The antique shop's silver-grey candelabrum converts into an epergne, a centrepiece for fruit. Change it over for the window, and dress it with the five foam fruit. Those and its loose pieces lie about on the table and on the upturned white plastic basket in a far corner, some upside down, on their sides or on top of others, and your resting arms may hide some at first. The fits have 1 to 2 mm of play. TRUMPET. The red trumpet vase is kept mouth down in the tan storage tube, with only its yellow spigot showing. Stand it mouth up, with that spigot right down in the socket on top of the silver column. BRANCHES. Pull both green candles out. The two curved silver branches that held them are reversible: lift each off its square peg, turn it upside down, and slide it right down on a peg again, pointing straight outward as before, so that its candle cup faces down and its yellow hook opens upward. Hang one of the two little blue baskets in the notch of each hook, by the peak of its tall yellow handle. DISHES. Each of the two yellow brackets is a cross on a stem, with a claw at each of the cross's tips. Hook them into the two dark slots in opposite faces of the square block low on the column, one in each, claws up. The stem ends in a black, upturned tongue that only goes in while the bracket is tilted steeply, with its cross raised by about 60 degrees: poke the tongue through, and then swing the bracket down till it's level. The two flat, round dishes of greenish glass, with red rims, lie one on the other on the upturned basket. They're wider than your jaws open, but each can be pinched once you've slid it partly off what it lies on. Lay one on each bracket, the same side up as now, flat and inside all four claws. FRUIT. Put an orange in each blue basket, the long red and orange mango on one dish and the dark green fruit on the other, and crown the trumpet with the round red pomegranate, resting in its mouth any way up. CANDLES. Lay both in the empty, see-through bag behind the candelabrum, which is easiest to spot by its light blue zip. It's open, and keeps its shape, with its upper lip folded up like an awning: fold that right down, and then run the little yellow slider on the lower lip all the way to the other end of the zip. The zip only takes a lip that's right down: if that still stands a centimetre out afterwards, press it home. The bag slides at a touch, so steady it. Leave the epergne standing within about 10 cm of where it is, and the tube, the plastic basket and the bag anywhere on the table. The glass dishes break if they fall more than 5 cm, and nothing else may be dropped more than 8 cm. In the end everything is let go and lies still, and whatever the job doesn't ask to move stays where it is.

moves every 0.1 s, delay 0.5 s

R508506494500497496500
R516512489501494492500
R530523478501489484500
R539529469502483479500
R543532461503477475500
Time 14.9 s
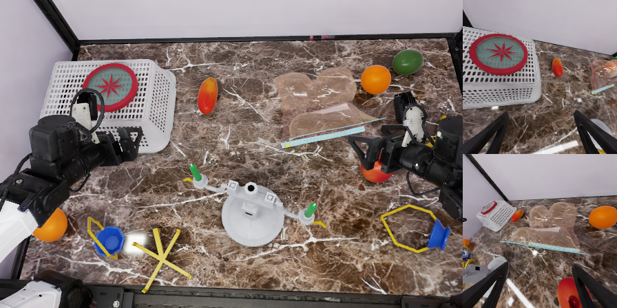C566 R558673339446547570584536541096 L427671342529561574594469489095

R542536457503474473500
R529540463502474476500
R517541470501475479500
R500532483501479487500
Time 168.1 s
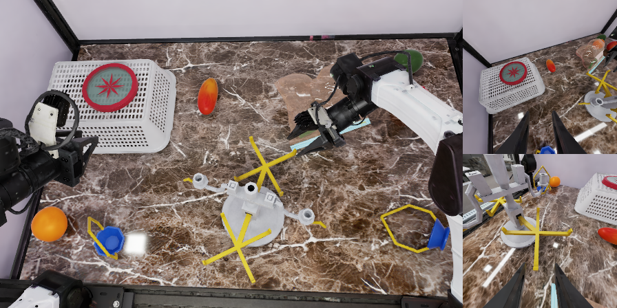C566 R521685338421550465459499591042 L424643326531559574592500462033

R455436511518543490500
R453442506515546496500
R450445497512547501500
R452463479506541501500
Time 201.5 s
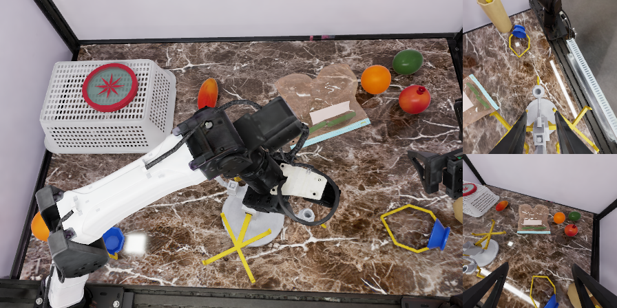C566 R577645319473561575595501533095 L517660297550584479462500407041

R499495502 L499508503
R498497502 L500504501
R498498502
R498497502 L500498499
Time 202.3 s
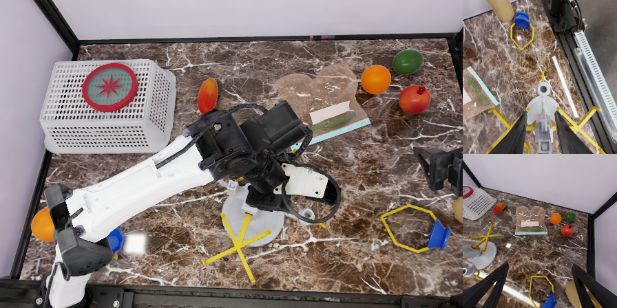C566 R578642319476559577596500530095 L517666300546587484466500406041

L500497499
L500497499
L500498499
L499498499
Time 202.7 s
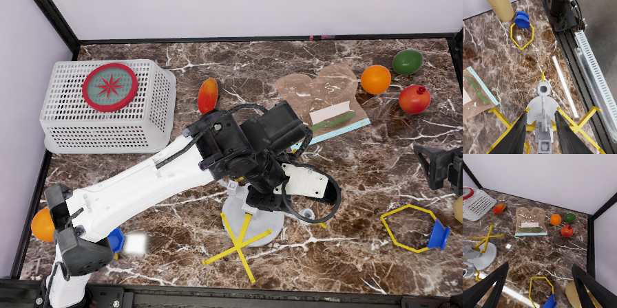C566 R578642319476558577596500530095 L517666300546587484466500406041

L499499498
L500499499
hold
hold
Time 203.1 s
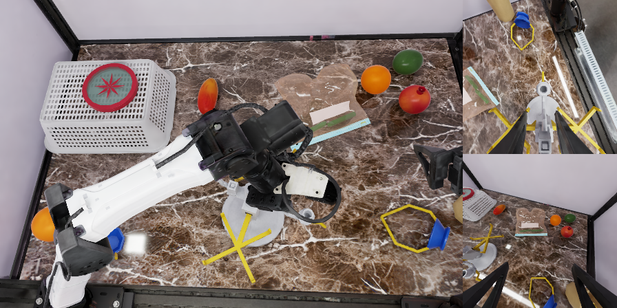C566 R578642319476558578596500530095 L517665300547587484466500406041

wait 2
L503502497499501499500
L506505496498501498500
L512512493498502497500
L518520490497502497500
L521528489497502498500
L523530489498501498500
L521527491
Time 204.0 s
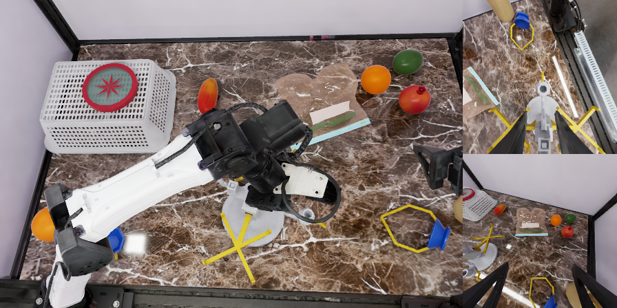C566 R578642319475558578595501530095 L517665300547587483466500406041

L517522494
L512514497
L508509498
L505508498
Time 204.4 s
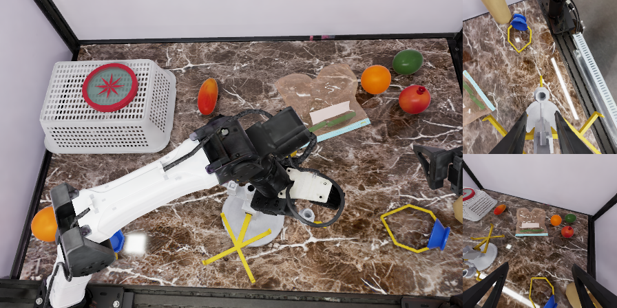C566 R578642319475558578595501530095 L520669298547586481465499407041

L504507497
L503508497
L503508496
L502507497
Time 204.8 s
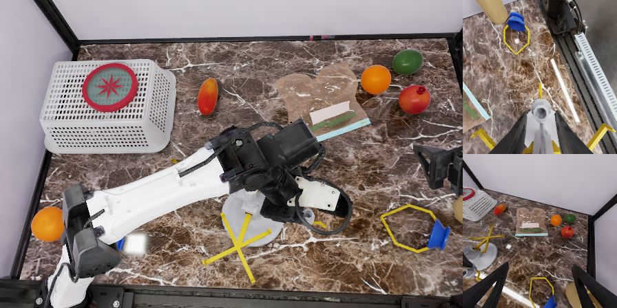C566 R578642319475558578595500530095 L523674296548585480464499407041

L502503498
hold
hold
L500499500500500500460
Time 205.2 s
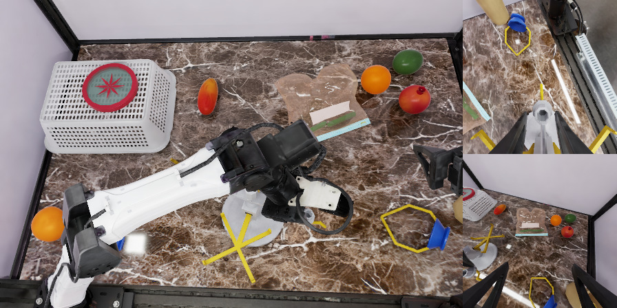C566 R578642319475558578595500530095 L524675296549585480465499407041

L499500500500500500460
L499500500500500500476
L499500500500501500480
L499500500500501500480
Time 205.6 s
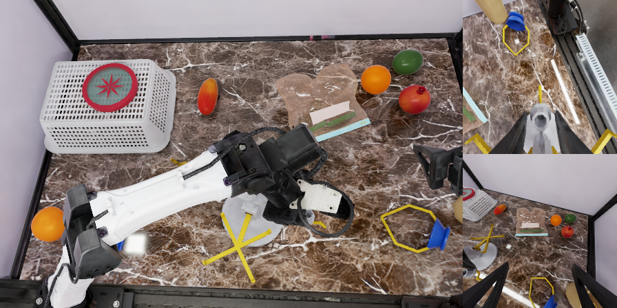C566 R578642319475558578595500530095 L525676296549585480465498406041

L499500500500500500480
hold
hold
hold
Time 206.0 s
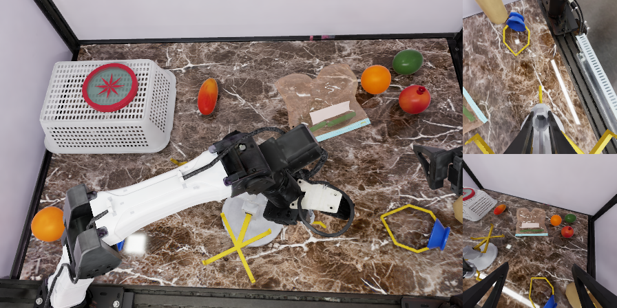C566 R578642319475558578595500530095 L525676296549585480465498406021

hold
L500495500
L501489500501501499490
L501484500
L501479500
L501474500
L501469500
L500466500
L499470499500500500490
L499482499
L498492498
L494500497499501503490
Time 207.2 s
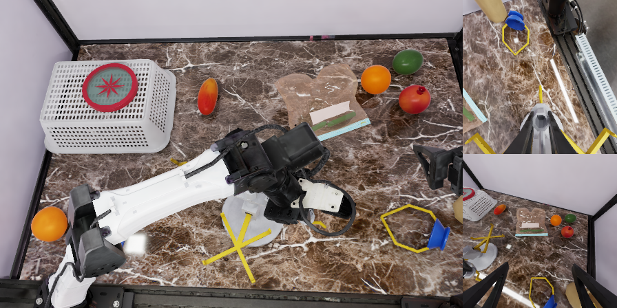C566 R578642319475558578595500530095 L525675296548585480465497406021

L495499497
L497497498
L497497498
L498497498
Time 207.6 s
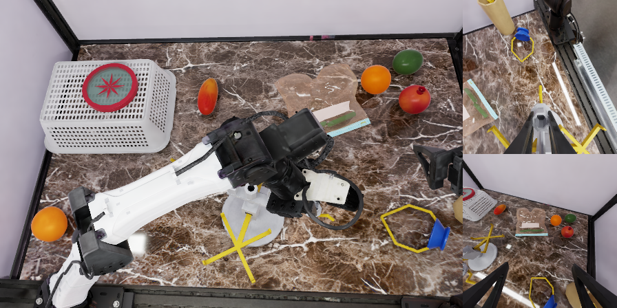C566 R578642319475558578595500530095 L526666296551584481465500406021

L499497499
L500496500
L501496500
L501495500
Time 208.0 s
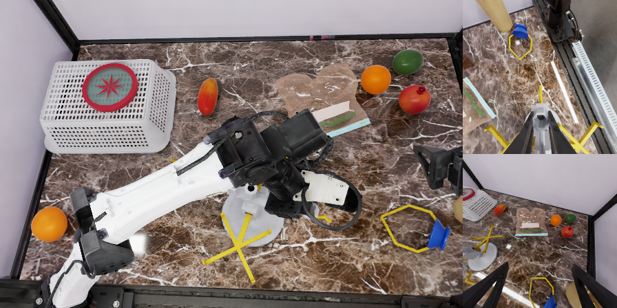C566 R578642319475558578595500530095 L525666296549585480465498406021

L502496500
L501497500
L501498500
hold
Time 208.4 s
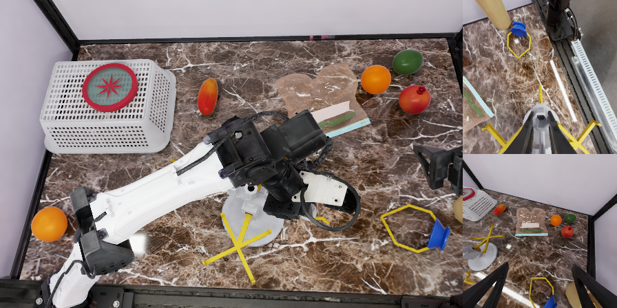C566 R578642319475558578595500530095 L524667296548585480465497406021

hold
R496495502496501505460 L505492509503500494490
R492490504491501511460 L509484517506501488490
R483480507483501521460 L514466532514503477490
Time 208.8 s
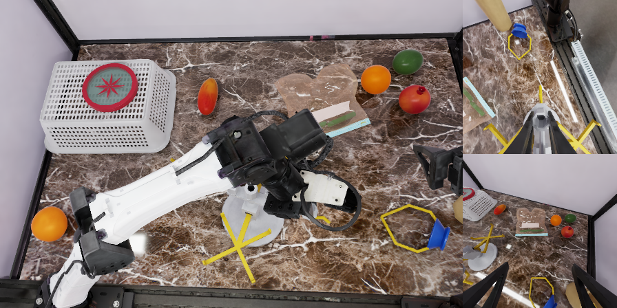C566 R578642319475558578595500530095 L525666296548585480465498407021

R476472509477501530478 L516450544520504468490
R470470507472500536484 L513429554526504461490
R467471502468500539500 L511413558531504456490
R466474499466499540500 L505407553535504455490
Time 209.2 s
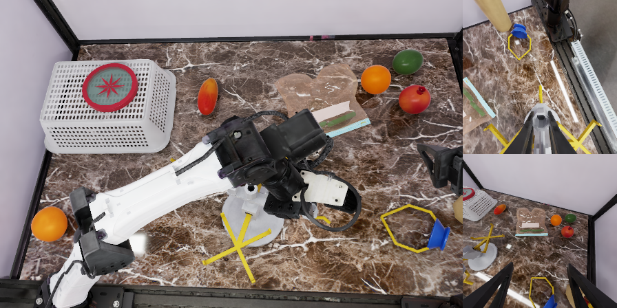C566 R578641320475559577595502530068 L525666296549585480464499407021

R465469495466499541500 L500409546537504457490
R464468495465499542500 L492410540539504459490
R464468495464499542500 L486407536541503460490
R464467496463499542500 L486407534543501462490
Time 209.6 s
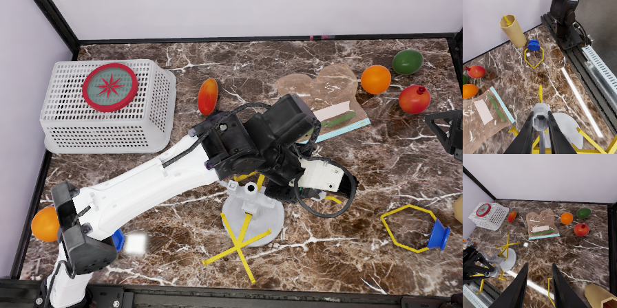C566 R573634327462564567592530524034 L529659306566574488462519409021

R465464497464499542500 L488405531545500463490
R466461498464499542500 L499416527540499468490
R467459499465499543500 L506431523534498473490
R464460503469499539500 L505453517523498482490
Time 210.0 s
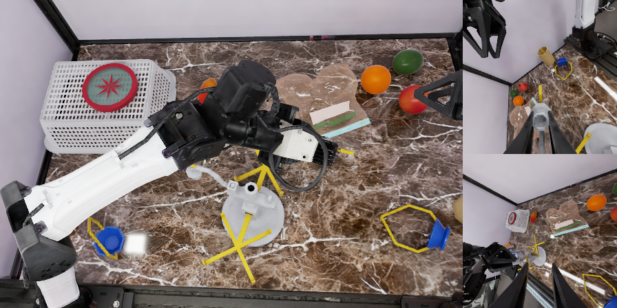C566 R565625332439561551574566510034 L528639318589546503473556422021

R460462506474498535500 L503470514515497488490
R462477505481497525500 L501484512508497493490
R464486503488496516500 L499490511505497495490
R477490500494497509500 L498492511503497495490
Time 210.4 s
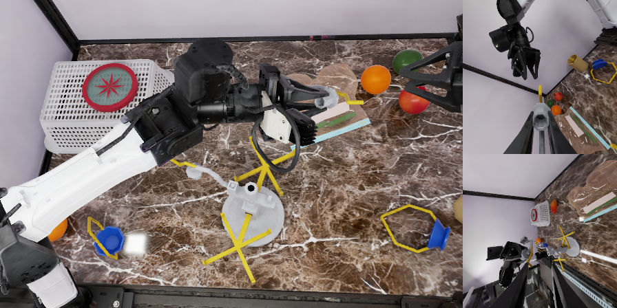C566 R556618334419547536544588483034 L527618327598514511494585447021

R487492499497498506500 L498493511503497496490
R493497499497498504500 L498494510502497496490
R494501498497498502500 L498497508501498498490
R495501497498498502500 L499498506
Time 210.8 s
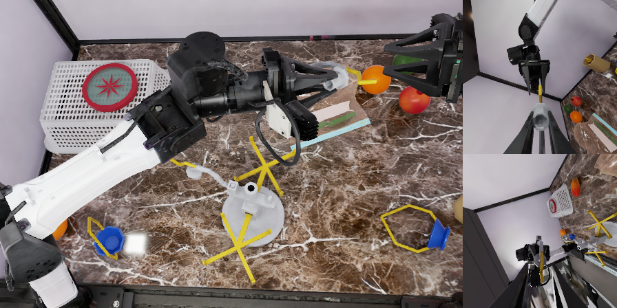C566 R547610338409528530515592463034 L529610328599502512503591459021

R495502497498497501500 L499500503
R495502497498497501500
R496500496
R497500498
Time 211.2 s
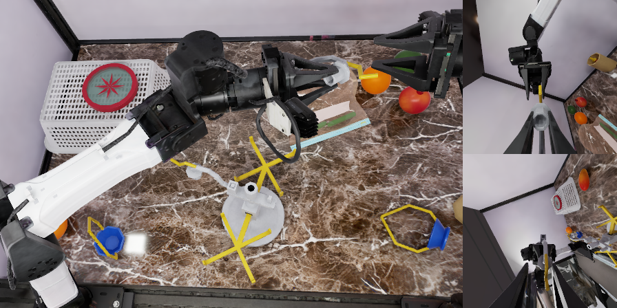C566 R544608339407523530510592461034 L529609329599499512506592461021

hold
hold
hold
hold
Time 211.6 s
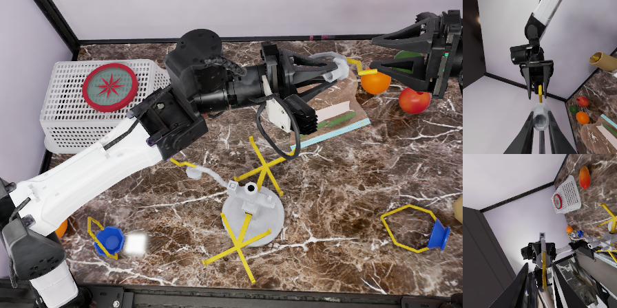C566 R543608338407523528510591460034 L529608330599498513507592462021

hold
hold
R497501500501501501500
R493503501
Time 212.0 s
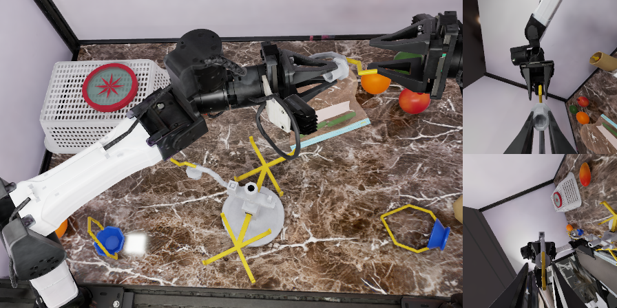C566 R542608338406522527510591459034 L529608330599498513507592462021

R484507504
R478510506502502501500
R475509510503504501500
R474509514503505501500
R480505516503506500500
R484505517502506500500
R493506515501506500500
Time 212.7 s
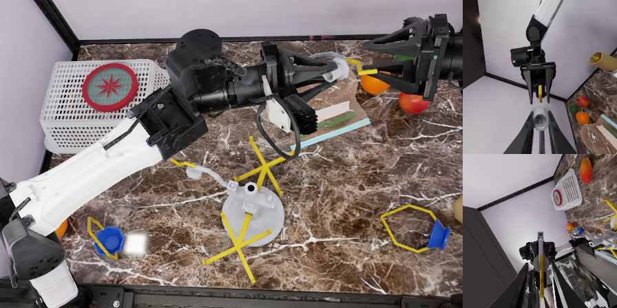C566 R539610338405522524510590459034 L529608330599498513507592462021

R498503513502506500500
R501501510502505500500
R502502508502504499500
R502503507501504499500
